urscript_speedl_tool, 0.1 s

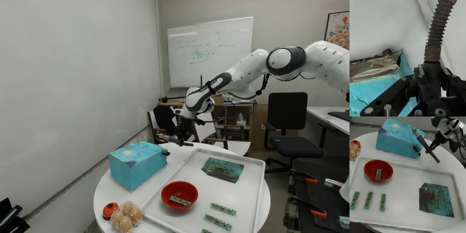R 9 433 933, -32 94 -11, 54 8 -84, 25. Camera 590, -1 27 96, 100 5 0

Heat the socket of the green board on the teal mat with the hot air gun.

speedl(in_tool([-0.040, -0.091, 0.084, 0.29, -0.41, -0.34]), a=5)
rq_move(255)
